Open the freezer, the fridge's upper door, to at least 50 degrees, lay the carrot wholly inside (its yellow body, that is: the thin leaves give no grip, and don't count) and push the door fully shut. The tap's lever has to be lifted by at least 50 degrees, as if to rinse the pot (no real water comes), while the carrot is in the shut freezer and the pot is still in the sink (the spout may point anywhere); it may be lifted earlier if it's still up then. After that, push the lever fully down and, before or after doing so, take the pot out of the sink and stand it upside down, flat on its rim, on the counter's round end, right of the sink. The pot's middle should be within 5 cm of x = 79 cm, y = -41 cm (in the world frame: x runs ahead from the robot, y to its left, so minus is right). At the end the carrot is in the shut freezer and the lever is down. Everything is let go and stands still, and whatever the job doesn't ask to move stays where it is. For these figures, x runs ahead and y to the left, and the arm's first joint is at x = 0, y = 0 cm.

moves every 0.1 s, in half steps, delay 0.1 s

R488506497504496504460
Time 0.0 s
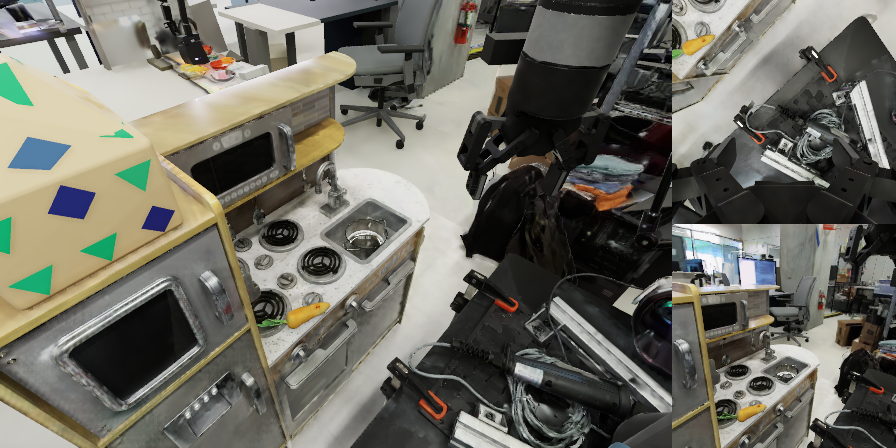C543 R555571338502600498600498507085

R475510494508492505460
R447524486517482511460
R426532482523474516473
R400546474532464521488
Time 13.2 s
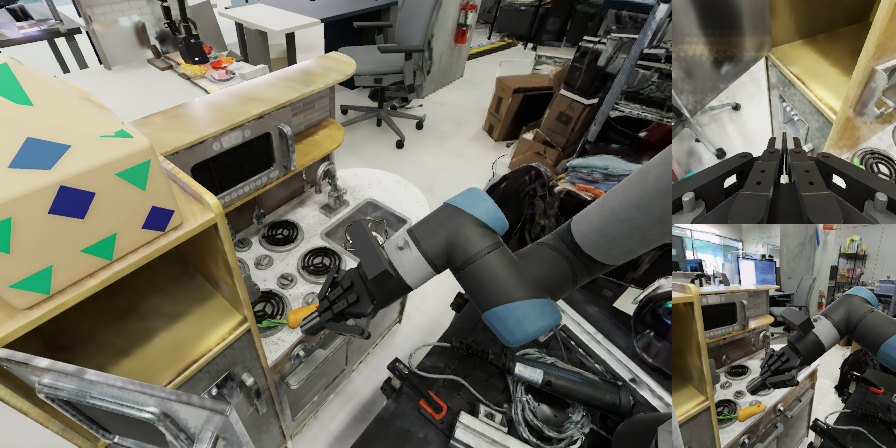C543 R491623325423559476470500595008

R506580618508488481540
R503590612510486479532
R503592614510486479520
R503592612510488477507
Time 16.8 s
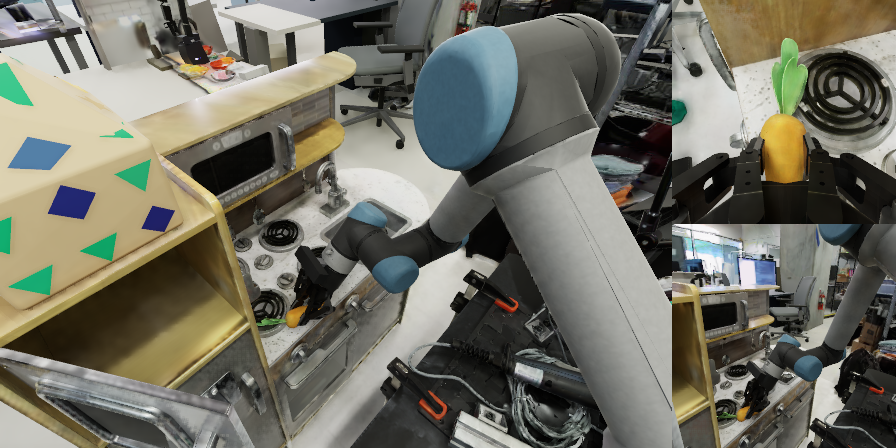C543 R479682365447579469449500586030

R500500498500500500470
R500500500500500500470
hold
hold
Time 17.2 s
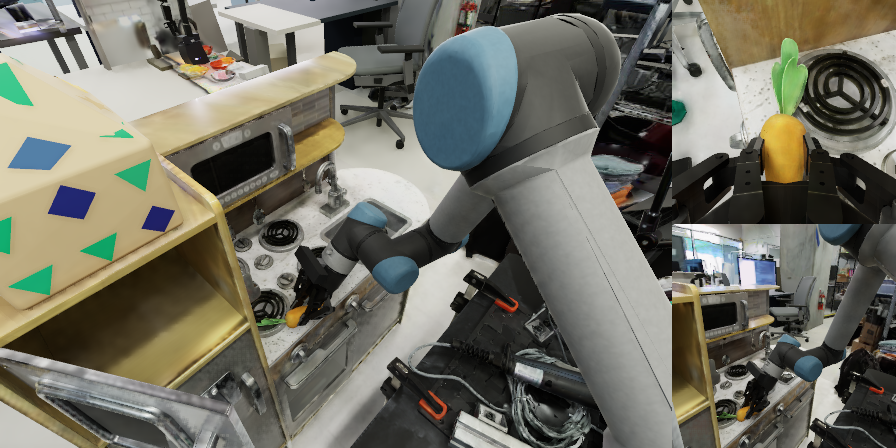C543 R479682365447579469449500586030

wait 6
R502490502
R502482502
R506458503
R508442503
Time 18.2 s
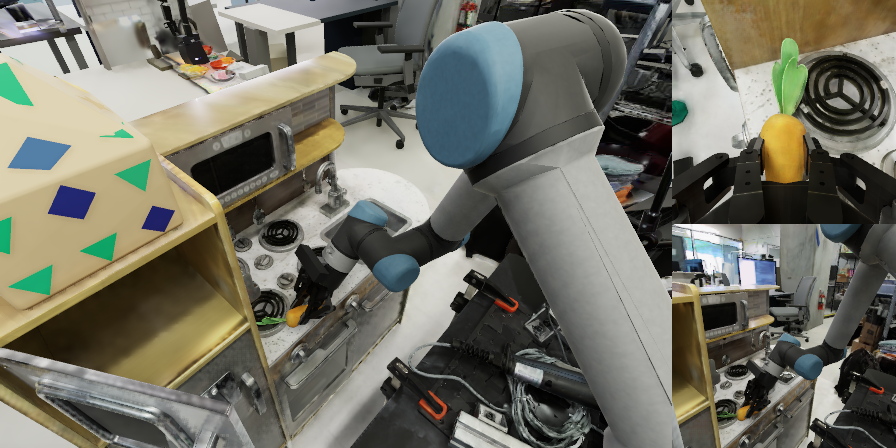C543 R479679365447579469449500586030

R521418492500506500490
R530408479500512502490
R547396456500522502490
R555392441500528504490
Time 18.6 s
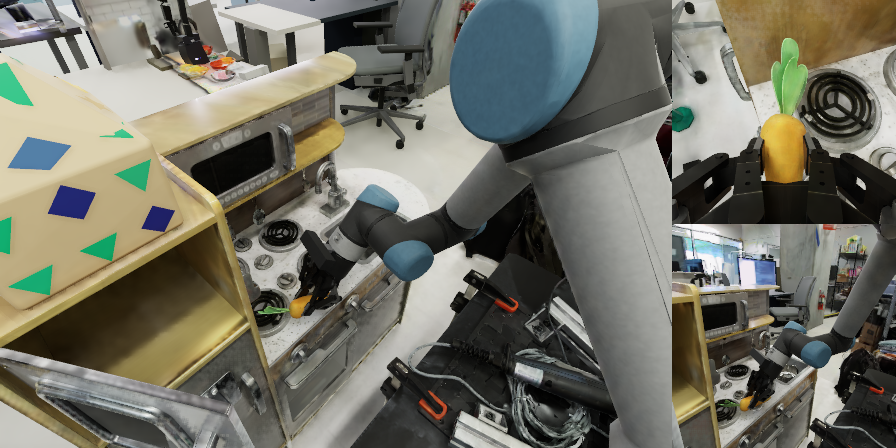C543 R484664361445579472455500589030

R568390424500534502490
R572388422500536504490
R563394417500536504490
R551400418500534506490
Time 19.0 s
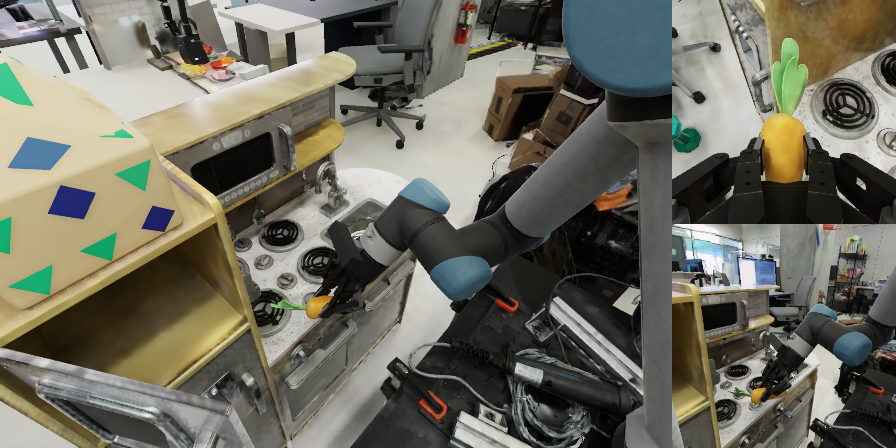C543 R497644347438577485475500597030

R517420412501532508490
R489434411499530510490
R444458406499526512490
R422470406499522514490
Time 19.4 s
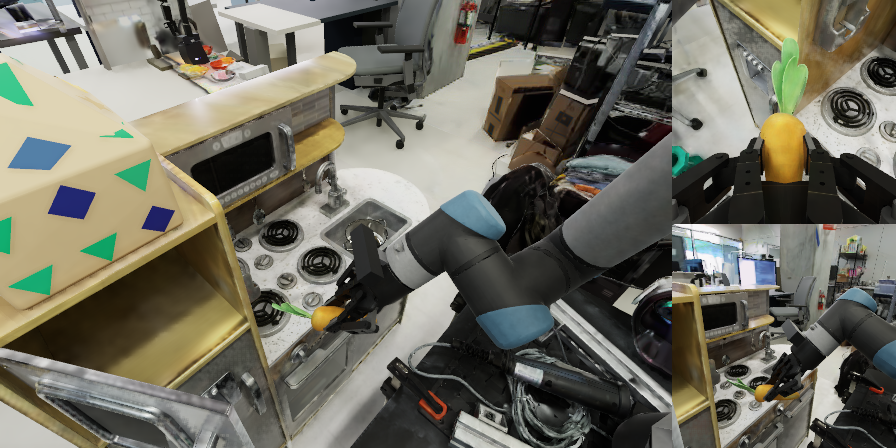C543 R497633333433574496492499600030

R402482406501522516490
R400484406499522518490
R393488424499520516490
R391490443499516514490
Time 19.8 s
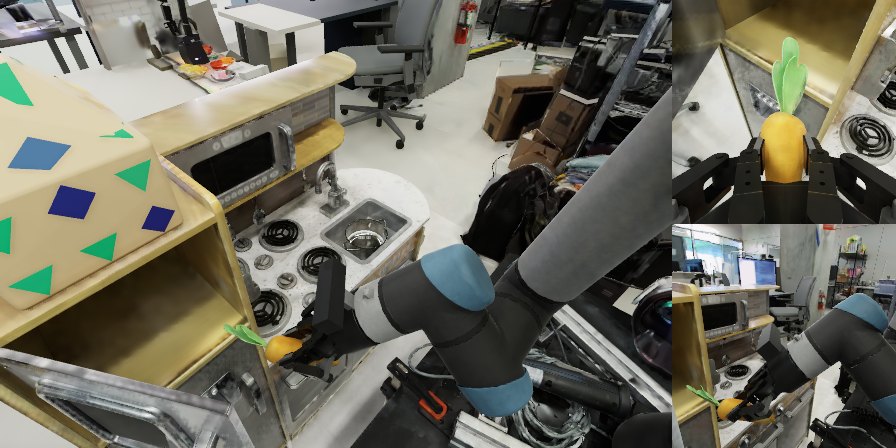C543 R478629314425566506508500600030

R382494478501512510490
R377498498501510508490
R373502522500508504490
R372504529500506504490
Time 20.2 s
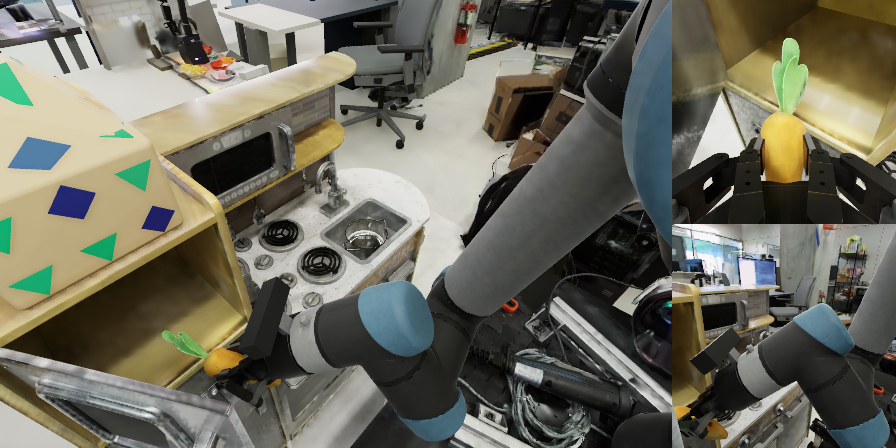C543 R456628312422562512515500599030

R373504537502504502490
R375506536502504502490
R379506538
R383508536
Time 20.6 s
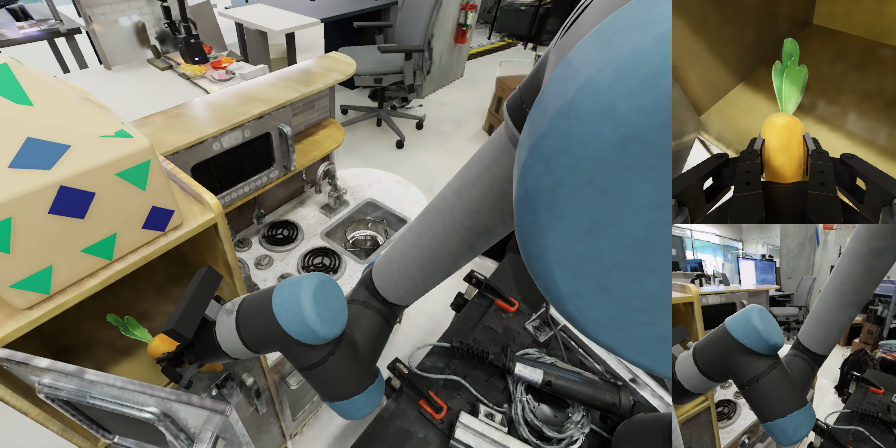C543 R433629319422560515518499598030

R396512533
R406514530
R430516522
R447516516
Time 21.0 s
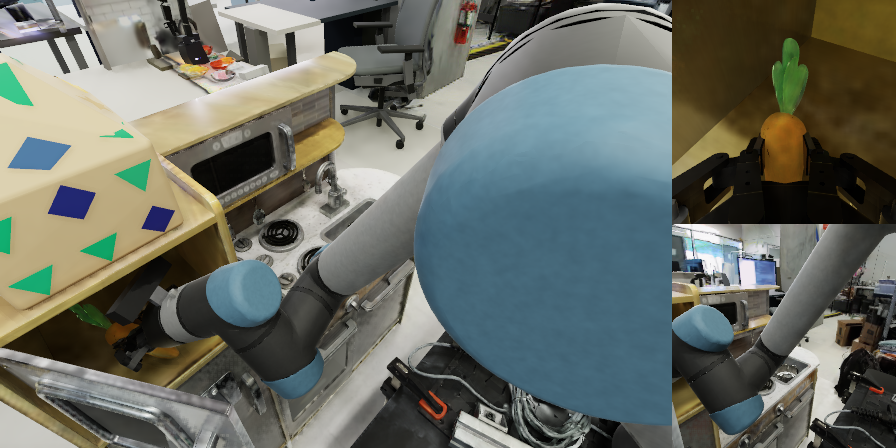C543 R415631325422560515517499598030

R473514508
R484512503
R494508498
R496504498
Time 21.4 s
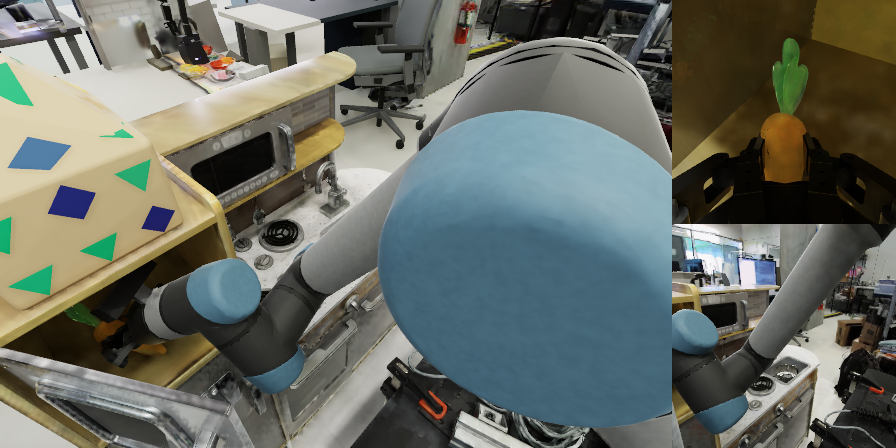C543 R412633326422560514517499598030

hold
hold
hold
R498500500500500500528
R500500500500500500528
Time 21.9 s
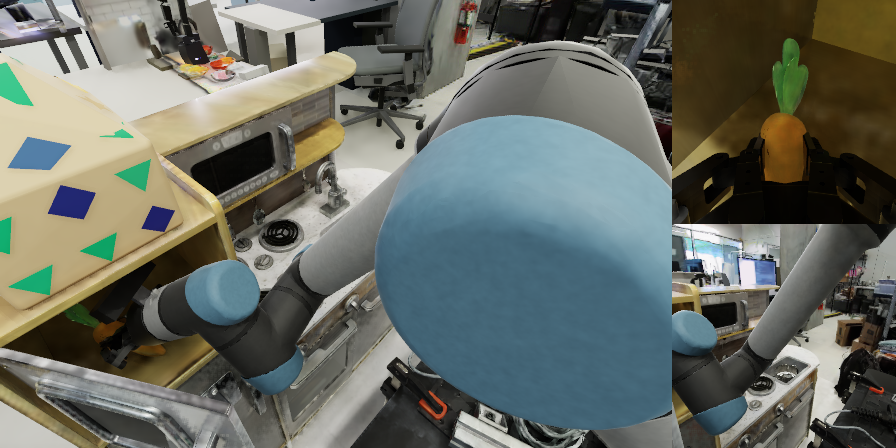C543 R412633326422560515518499598030

R500498500500500500528
R500498500500500500521
R506494500500500500509
R510488499
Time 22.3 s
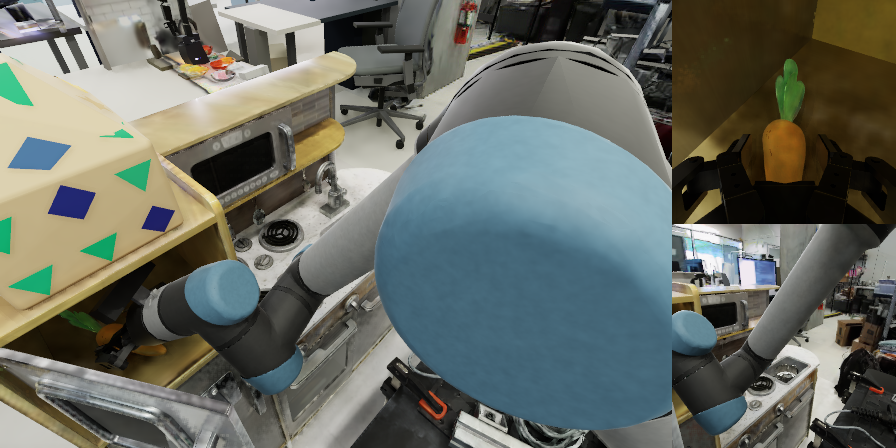C543 R412633325422561515518499598058

R528482494
R543478490
R574476478500500502500
R592474470
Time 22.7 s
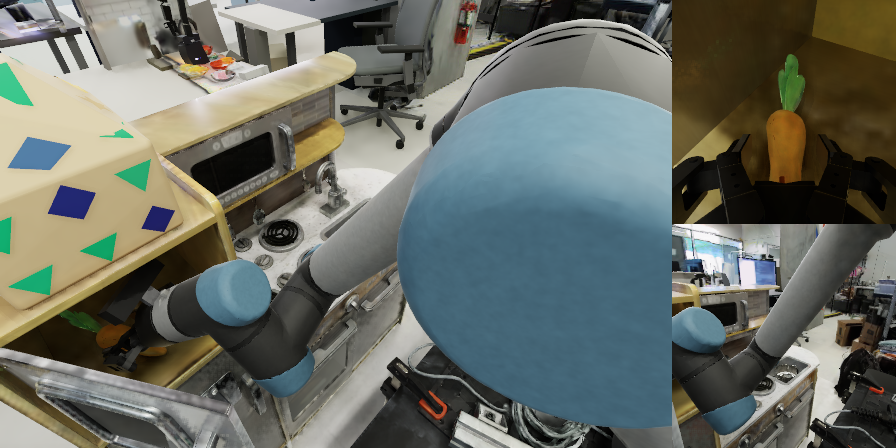C543 R419631323422561514518499598058

R615478464
R625484464500498502500
R638490467500494500500
R638490471500490496500
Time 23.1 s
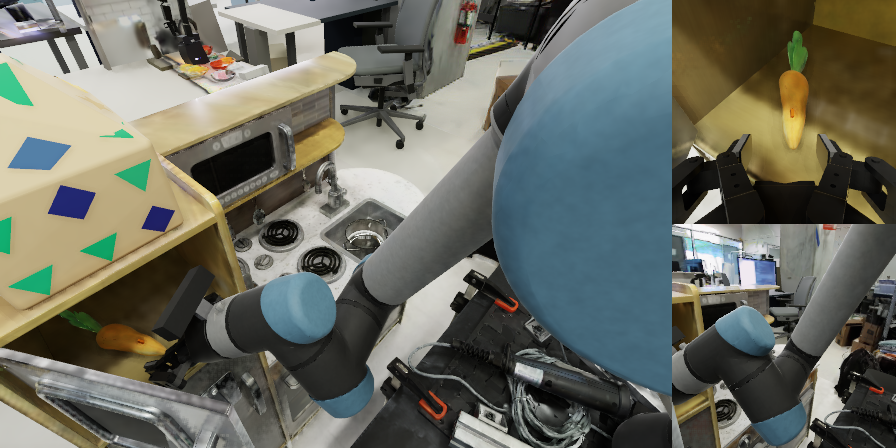C543 R438629317422561514517500599058

R627490480500490494500
R613490483500490494500
R581492489500494496500
R558492493502494498500
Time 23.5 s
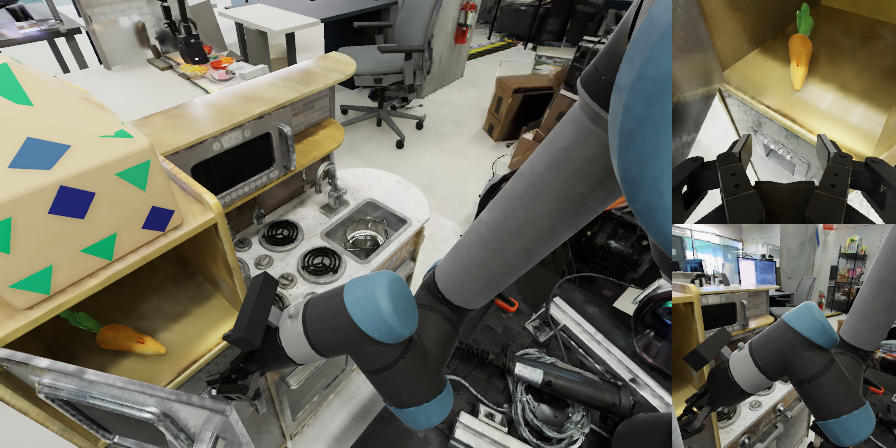C543 R463629312424564508510500599058

R526494500
R512494501
R500494502
R500494500
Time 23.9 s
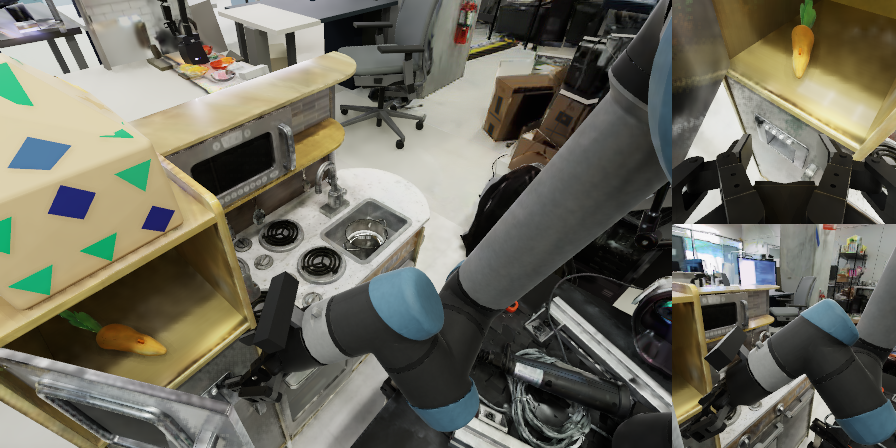C543 R466628312424564507509499600058

R500494502
R502496500
hold
hold
hold
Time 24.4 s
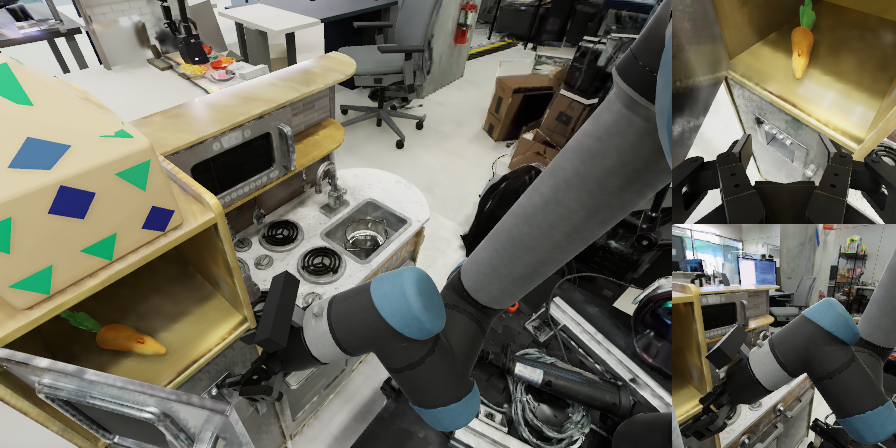C543 R466628312424564507509499600058

hold
R511502491500500500460
R523504482498498500460
R549506462498496500460
R568508448500494500460
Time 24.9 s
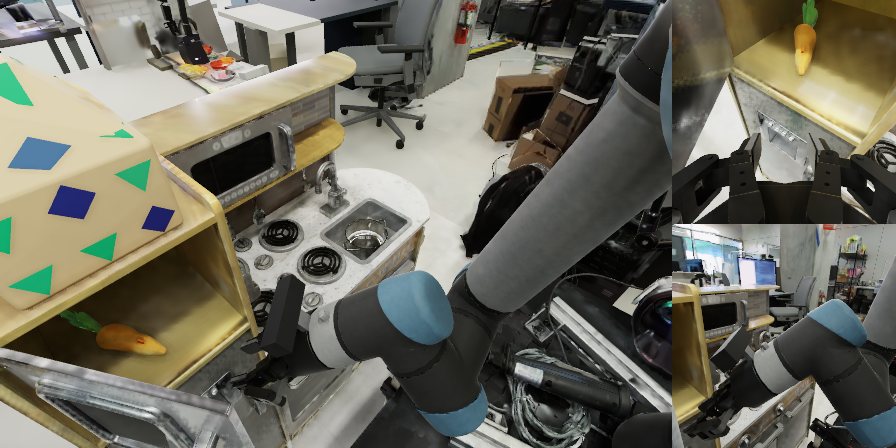C543 R469628310423564507508500600034

R588512429500494502473
R594514420500494502484
R581516407498494502500
R564518402500494502500
